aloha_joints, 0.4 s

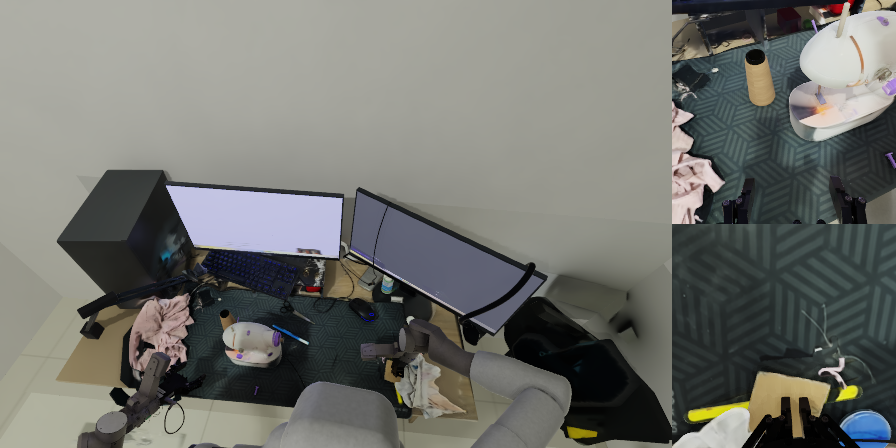R joints 86 50 -116 -104 26 42 45, 362 -191 13, 0 7 -100, 100 4 1, 8. L joints 58 24 -57 -119 -26 21 -56, 257 445 125, 75 -31 -59, -37 -93 1, 70. Camera -45 16 1168, 68 3 -73, 8 -100 3
[1.008, 0.418, -0.990, -2.076, -0.453, 0.374, -0.972, 1.00, 1.505, 0.865, -2.027, -1.812, 0.446, 0.741, 0.794, 0.11]

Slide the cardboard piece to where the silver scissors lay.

[1.008, 0.418, -0.990, -2.076, -0.453, 0.374, -0.972, 1.00, 1.487, 0.875, -2.021, -1.880, 0.458, 0.798, 0.755, 0.13]
